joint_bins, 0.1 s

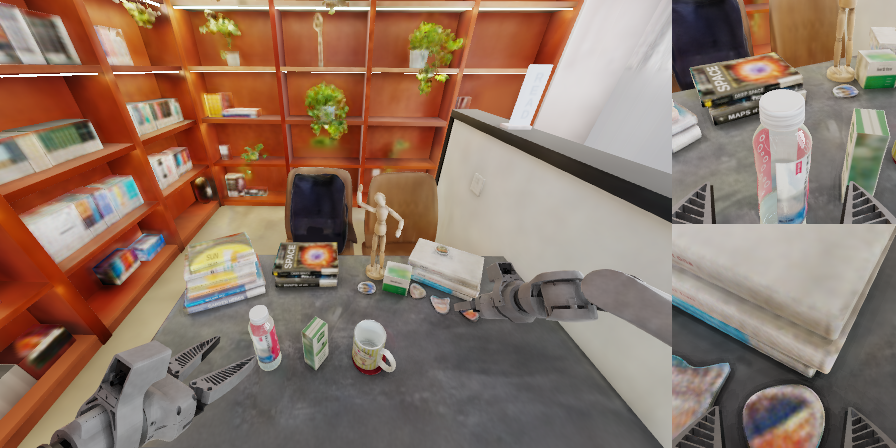R joints -81 -65 -3 -111 88 -47 -33, 375 -393 27, 56 -2 -83, -3 -100 0, 80. L joints 154 24 -32 -154 -28 12 -16, 157 227 171, 78 -36 -50, -42 -91 0, 85. Base. Camera -113 25 649, 84 -1 -55, 0 -100 0

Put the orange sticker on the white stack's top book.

130 129 126 129 127 128 129 173 128 128 128 128 128 128 128 183 128 128 128
